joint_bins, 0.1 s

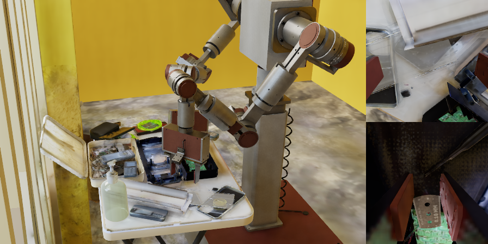R joints 145 -115 -136 -56 28 93 148, 393 144 31, 12 24 -96, -99 5 -11, 22. L joints -119 -101 90 -104 15 132 -37, 480 433 100, 2 1 -100, 66 -75 1, 84. Camera 827 1713 882, -24 -88 -41, -97 26 0

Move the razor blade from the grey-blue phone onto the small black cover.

129 129 129 125 128 132 128 57 128 128 128 128 128 128 128 255
